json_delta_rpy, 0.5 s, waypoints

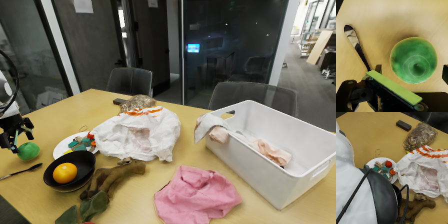R 413 480 72, -3 -1 -100, 91 41 -3, 88. Camera 108 -323 510, 82 33 -47, 35 -94 -5

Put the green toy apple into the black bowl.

{"arm": {"position": {"x": 5.0, "y": 6.5, "z": -47.8}, "rotation": {"roll": 0.7, "pitch": -1.4, "yaw": 0.1}, "grip": 0.99}}
